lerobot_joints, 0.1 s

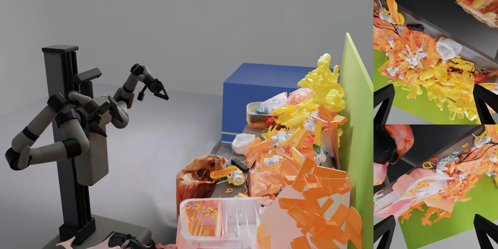R joints 51 80 134 -133 29 -37 -89, 324 -249 281, 79 0 -61, 30 87 39, 90. L joints 52 79 135 -134 30 -36 -88, 322 248 272, 78 -1 -63, -32 86 -41, 89. Torso joints 355. Base. Camera 1167 -1545 847, -36 87 -34, 93 38 0
{"right_j1.pos": 50.6, "right_j2.pos": 79.7, "right_j3.pos": 134.2, "right_j4.pos": -133.2, "right_j5.pos": 28.6, "right_j6.pos": -36.8, "right_j7.pos": -88.8, "right_grip.pos": 100, "left_j1.pos": 52.1, "left_j2.pos": 78.5, "left_j3.pos": 134.5, "left_j4.pos": -134.1, "left_j5.pos": 29.5, "left_j6.pos": -35.8, "left_j7.pos": -88.4, "left_grip.pos": 99, "t1.pos": 355.3, "forward.pos": 0.0, "left.pos": 0.0, "turn_left.pos": 0.0}

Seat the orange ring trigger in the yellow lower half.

{"right_j1.pos": 50.6, "right_j2.pos": 79.7, "right_j3.pos": 134.2, "right_j4.pos": -133.2, "right_j5.pos": 28.6, "right_j6.pos": -36.8, "right_j7.pos": -88.8, "right_grip.pos": 99, "left_j1.pos": 52.1, "left_j2.pos": 78.5, "left_j3.pos": 134.5, "left_j4.pos": -134.1, "left_j5.pos": 29.5, "left_j6.pos": -35.8, "left_j7.pos": -88.4, "left_grip.pos": 99, "t1.pos": 355.3, "forward.pos": 9.8, "left.pos": 0.8, "turn_left.pos": 0.0}
